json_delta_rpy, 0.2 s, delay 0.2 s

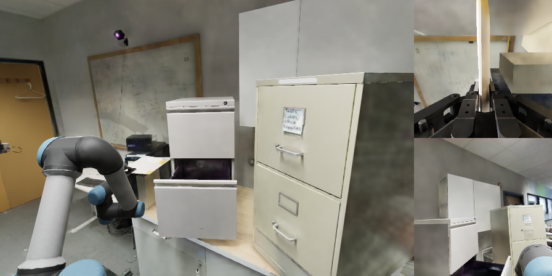R 513 413 288, 96 29 0, 0 0 -100, 12. Camera -200 -565 749, 82 52 -24, 53 -85 -4

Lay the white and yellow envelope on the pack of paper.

{"arm": {"position": {"x": 3.3, "y": 2.8, "z": -10.4}, "grip": 0.00}}
